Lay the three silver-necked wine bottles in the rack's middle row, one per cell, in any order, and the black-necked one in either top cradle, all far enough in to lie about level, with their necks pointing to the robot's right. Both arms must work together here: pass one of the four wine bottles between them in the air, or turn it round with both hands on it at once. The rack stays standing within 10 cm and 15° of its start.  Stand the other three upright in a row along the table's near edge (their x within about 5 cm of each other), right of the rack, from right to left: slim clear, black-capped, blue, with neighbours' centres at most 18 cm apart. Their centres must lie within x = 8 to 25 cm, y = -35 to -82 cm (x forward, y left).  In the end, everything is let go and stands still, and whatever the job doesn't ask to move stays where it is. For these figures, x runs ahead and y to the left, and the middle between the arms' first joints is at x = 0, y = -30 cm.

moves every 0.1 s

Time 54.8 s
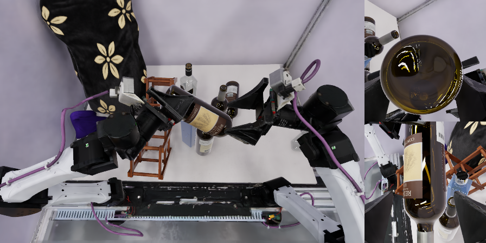C560 R521607318402501521521513597084 L495606332553507584545413479074

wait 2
R495507501501500500500
R490514502502500501500
R486522503
R486524506
R491515508501504501500
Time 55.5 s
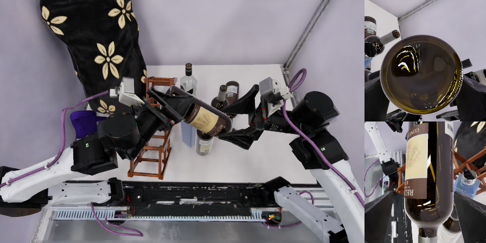C560 R517614317402501518518512598084 L495606332553507584545413479074

R492513508501504501500
R493512507501503500500 L501498500
R493512506500503500500 L501498500
R494510505 L501498500
R494510505 L501498501
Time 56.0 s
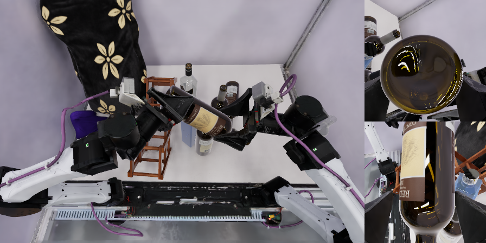C560 R515617318402501518518511598084 L495607332553507584546414479074

R495510505 L501498501
R495511505 L500498500
R495510505 L500498500
R496508505
R497505504501503501500
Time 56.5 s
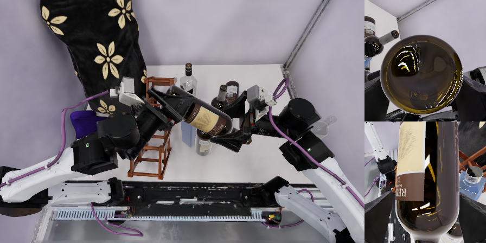C560 R513620318402501518518512598084 L495606332554507584545413478074

R499503504501503501500
R499503504
R499502504
R499502504
R500502503
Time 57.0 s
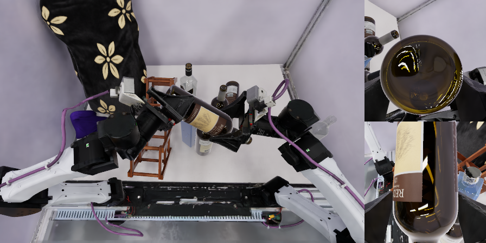C560 R513621319402500520520511597084 L495606332554507584545413478074

R500502502
hold
R500500500500500500460
R500500499500500500460
R500499499500500500460
